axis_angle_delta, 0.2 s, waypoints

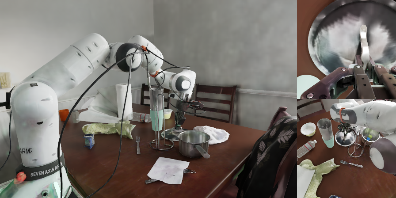R 707 -17 45, -17 12 -98, -59 -80 1, 14. Camera -122 -620 443, 69 70 -21, 71 -71 -4

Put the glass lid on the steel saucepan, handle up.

position: 0.1 -0.1 1.1; rotation: -0.48 0.88 -0.02 0.3; gripper: 0.0
